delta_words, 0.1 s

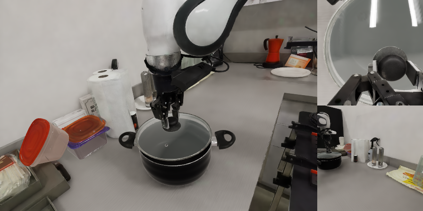R 7 277 432, 2 100 0, -66 1 -75, 45. Camera 445, -5 45 89, 99 12 0

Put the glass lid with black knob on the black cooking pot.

R down 10 away 1 ccw 1 tipleft 1 close 40
